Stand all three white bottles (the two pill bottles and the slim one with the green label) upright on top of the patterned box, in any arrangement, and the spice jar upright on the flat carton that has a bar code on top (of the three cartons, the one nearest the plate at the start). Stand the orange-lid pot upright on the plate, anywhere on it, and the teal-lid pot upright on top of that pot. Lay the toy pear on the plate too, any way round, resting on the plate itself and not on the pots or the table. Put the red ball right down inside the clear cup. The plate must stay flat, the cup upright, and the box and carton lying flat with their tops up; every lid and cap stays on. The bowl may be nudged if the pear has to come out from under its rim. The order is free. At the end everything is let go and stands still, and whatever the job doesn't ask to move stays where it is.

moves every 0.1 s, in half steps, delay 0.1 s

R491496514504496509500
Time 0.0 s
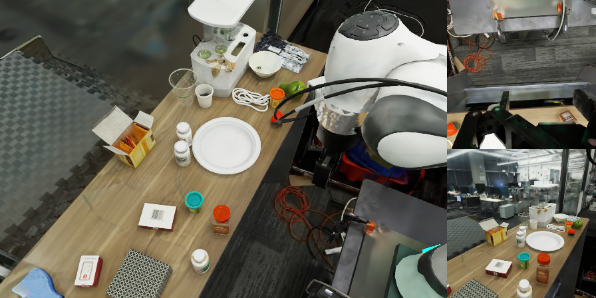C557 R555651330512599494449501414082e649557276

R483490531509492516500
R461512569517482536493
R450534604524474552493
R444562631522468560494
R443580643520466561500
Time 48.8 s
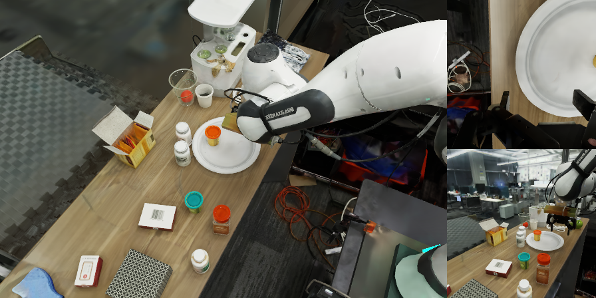C557 R523700391503600509411499546081e583571308

R594488657518582481500
R592492664517582477500
R591494668518580475500
R590494672516576475500
R589496672514572474500
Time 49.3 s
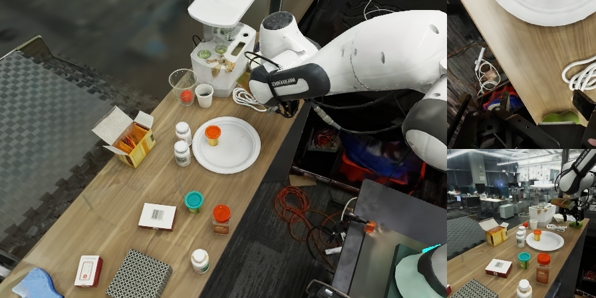C557 R544695417517598511445500583081e580576315

R580498662511560478500
R571502650508550481500
R548508621505536485500
R531512594505526487500
R510516561504516491500
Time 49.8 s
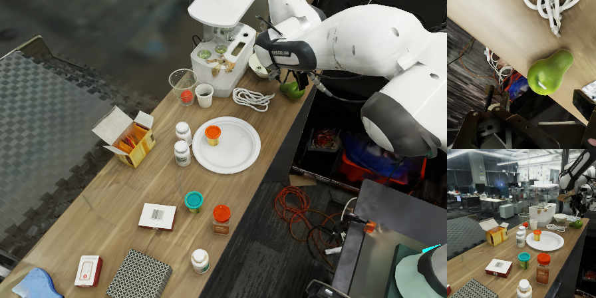C557 R561691441529595507474501597081e576587328

R496516538504510493500
R489516522501508494500
R489514514501506494500
R493514515501506496500
R495514515501506496500
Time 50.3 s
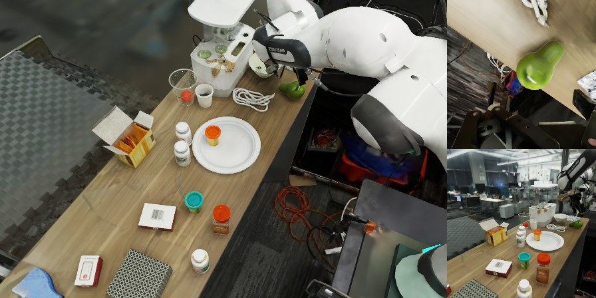C557 R562691446532595507478500598081e575592332

R497514514
R498512510
R497506505
R496502501
R495498497
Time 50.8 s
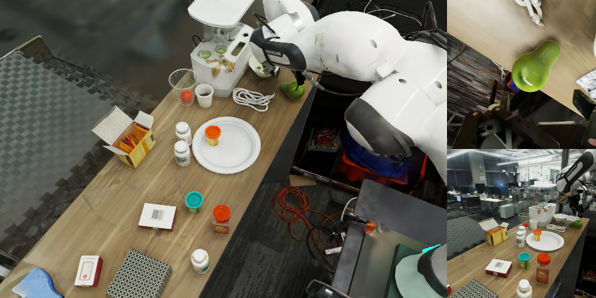C557 R562694448534594506480500598081e574596334

R497496495
R499496496
R501498496
R501498494
R499498494
R499496496
R499496496
R501496496
R503498496
R503500495
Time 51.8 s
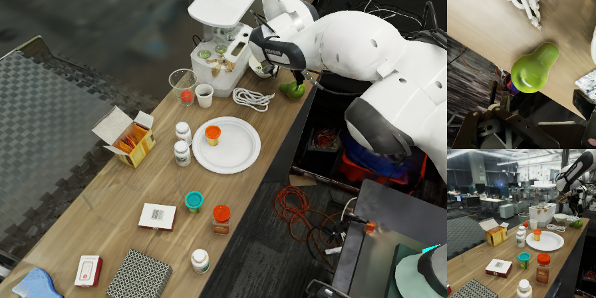C557 R561693448533594506481500598081e574596334

R503502495
R503502496
hold
hold
hold
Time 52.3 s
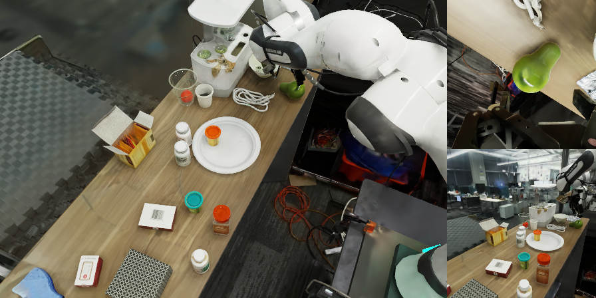C557 R561693447533594506481501598081e574595334

hold
R501506496508516500500
R504512493516536501500
R504516491522552501500
R504518493527562499500
R506524501528560496500
R508530510528556494500
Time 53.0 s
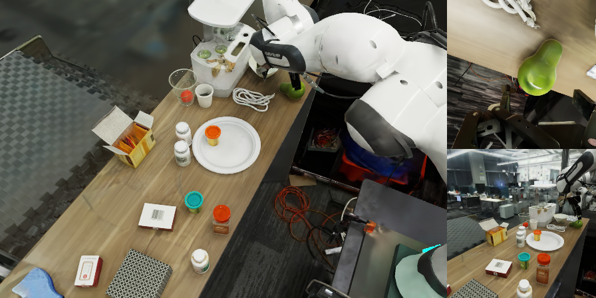C557 R562695444534594505506493600081e573595333

R513552515522538494500
R516572520515522495500
R516576522511510494500
R515572524509504496500
R510550522507502497500
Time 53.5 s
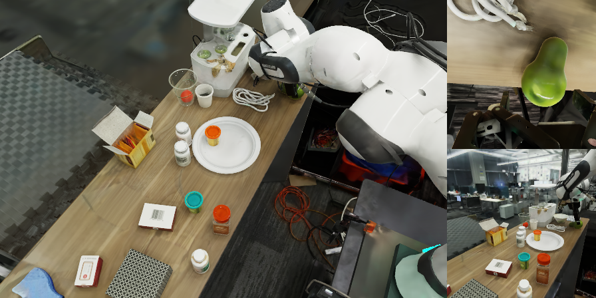C557 R564704443537593505525485596081e570599332

R504530521506502499500
R498514520506502499500
R495506522506500501500
R494506521506500501500
R496506520
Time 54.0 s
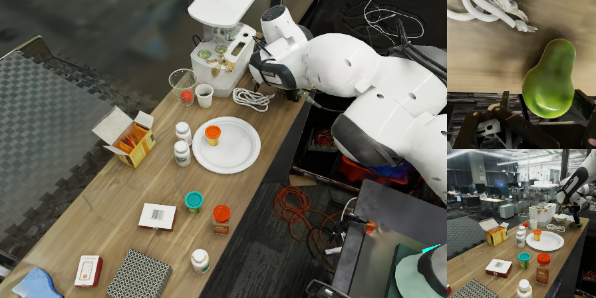C557 R565708444538593505525484596081e569602333

R496504518504500499460
R499504514504500499460
R499502512502500498460
R500500508502500498460
R502476498500500498460
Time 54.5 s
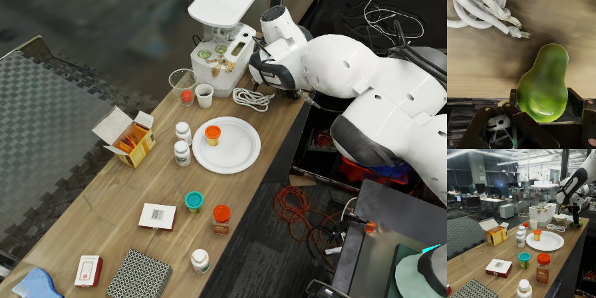C557 R565709446537593507525483595062e569603333

R504456491500500498460
R484428470500492498460
R462408447498484500460
R427410409496460499490
R406418376492440498490
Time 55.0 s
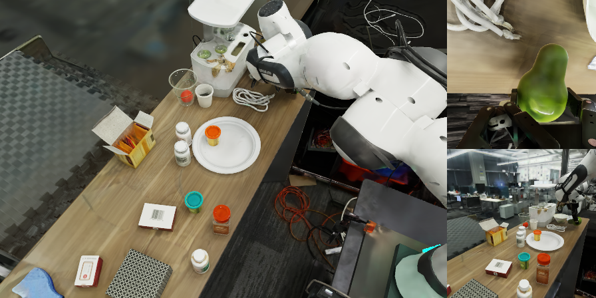C557 R561701447537592512521479595061e568600329

R396442362492422498490
R397464360492414498490
R408482362492408498490
R418492366490406498490
R416502364490404500490
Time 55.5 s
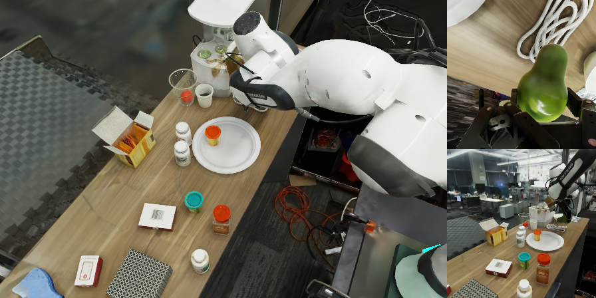C557 R537692429530591529476478595061e567587312

R413506361490404500490
R407518358490408500490
R402528355492412500490
R422546375492430498490
R444558396492448498490
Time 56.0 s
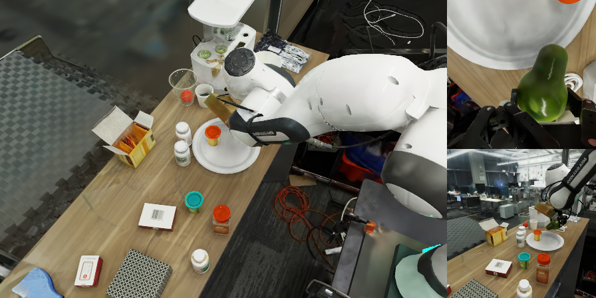C557 R517696409512591539431479569061e570580303

R474556431495468497490
R493550458496480497490
R503540476496486497490
R507534485496488497490
R507522487496490497490
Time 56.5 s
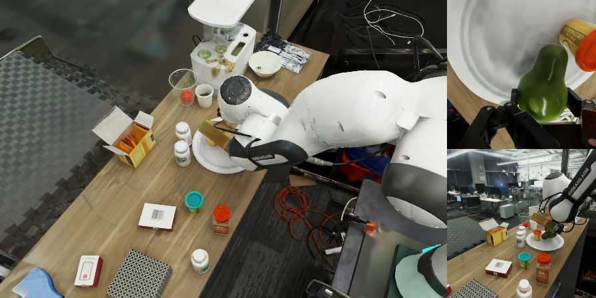C557 R511705400507592539422481559061e569581301

R505512485498490500490
R502506482498492500490
R500504482496492499490
R502504480496492499490
R502504480496492499490
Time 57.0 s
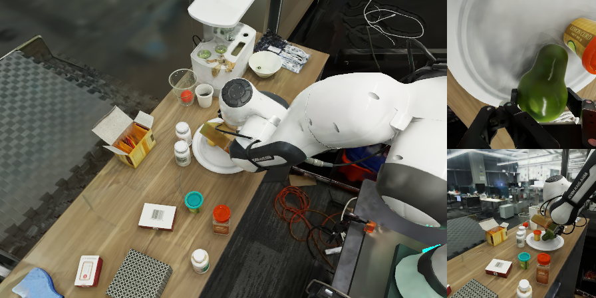C557 R511707401506592539421481558061e568582302

R504502482496492499490
R505500487496494499490
R506496489
R506496491
R504496493
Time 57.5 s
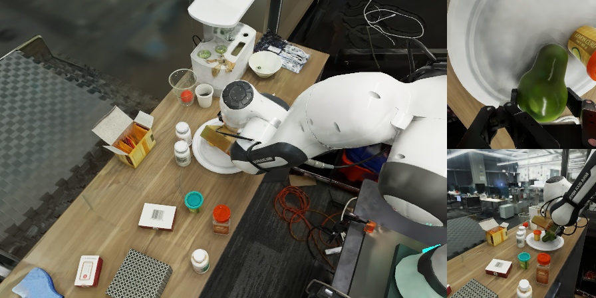C557 R511708399506592538419482556061e568582302

R503496496
hold
hold
hold
hold
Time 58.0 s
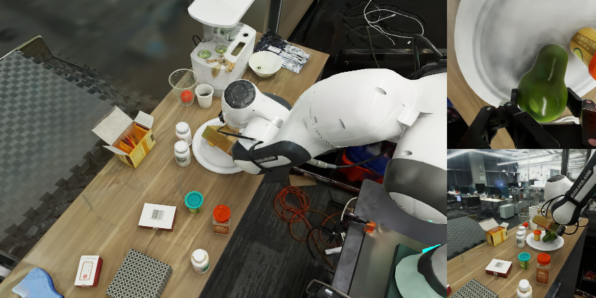C557 R512708398505593537419482556061e569580302

hold
R500502502502502500514
R500504502502502500513
R501480496502502500513
R502458488502502500509
R488418481496490501500
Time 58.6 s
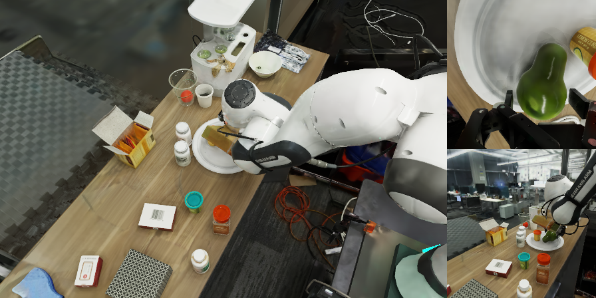C557 R512707398505592538419482555073e570579302

R476386470488478499500
R445382468478460499490
R420388471470444498490
R393422484466434497492
R378454499464430495500
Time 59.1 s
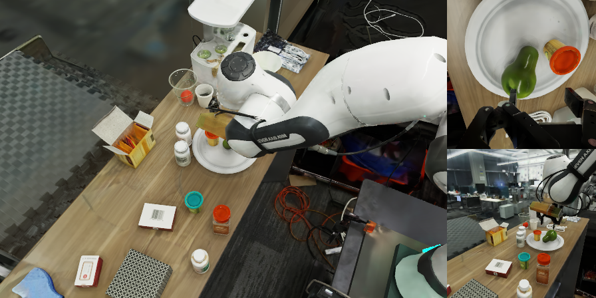C557 R503689394498595530409486539063e578573304

R366486507465428491500
R355510510466428487500
R350528511471434484500
R348538513473438484500
R369540511480454488500
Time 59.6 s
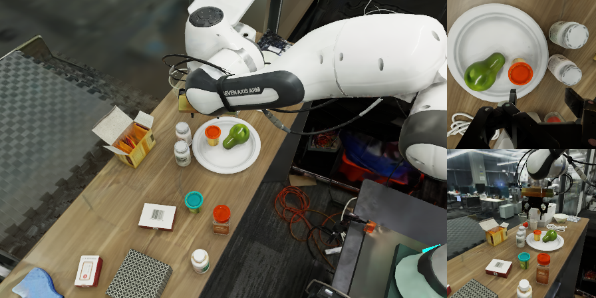C557 R483681393496600508400496498064e575580315

R385538511486466491500
R416530509491480496500
R444526503492488498500
R464524498494492499500
R475522493494494501500
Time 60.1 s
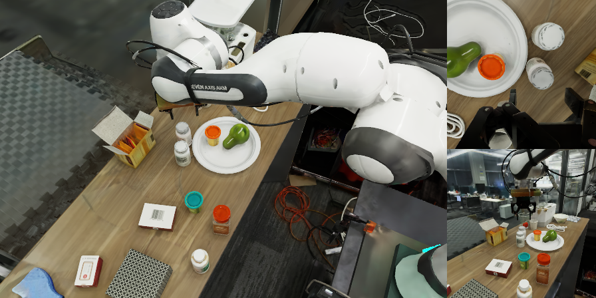C557 R469683396500600503402500482064e565597323

R480520490494496501500
R482522486494498501500
R486518489
R489512496
R492504498
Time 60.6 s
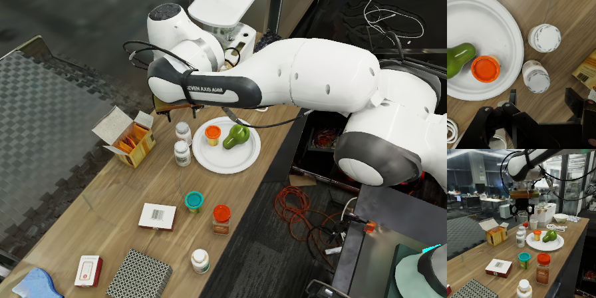C557 R467686395500600500402500481064e564601324

R498496500
R500494500
R504494501
R504496501
R506498501
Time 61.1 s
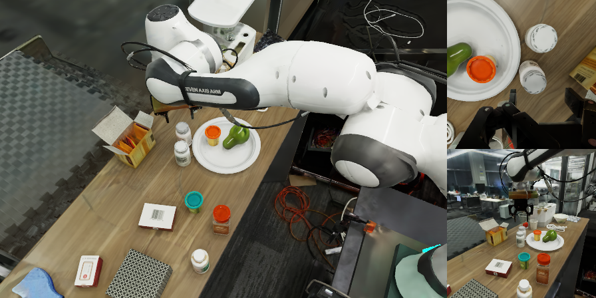C557 R466686395499600500402499480064e563603324

R506498501
R506498499
R504498499
R505498497
R503498496
R503498496
R503526495
R503554495
R501572494
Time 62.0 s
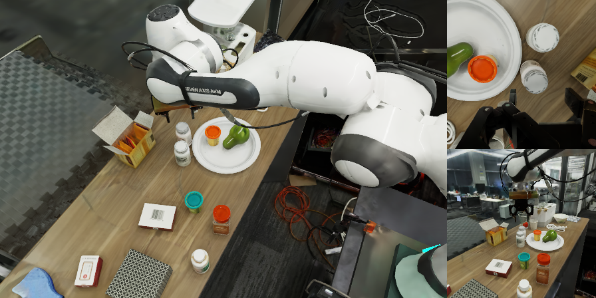C557 R467687395500600500402500481064e563603324

R494580499
R489562502
R487540503
R485520503
R483508503
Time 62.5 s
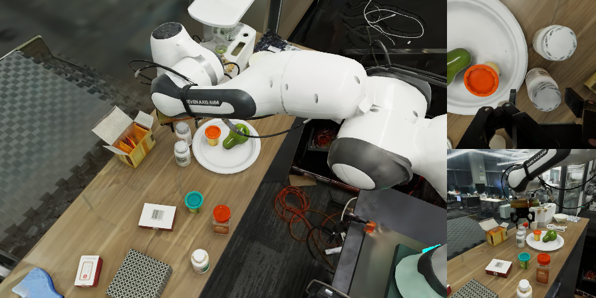C557 R469697394502600499402501481064e562605324

R483506503
R485506503
R487506501502498502460
R492506500502498502460
R494506501500498500460
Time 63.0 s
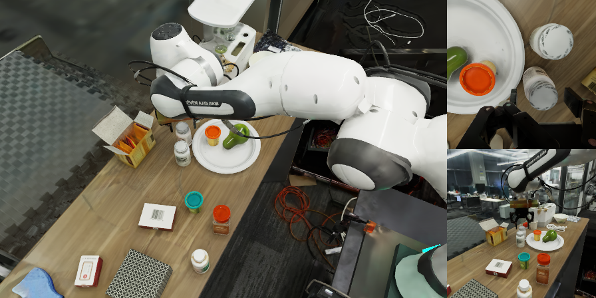C557 R467697394500600500402500481058e562605324

R495504503500500500460
R500478502500500500460
R502452502500500500460
R502402498500498500461
R506358493498494498460
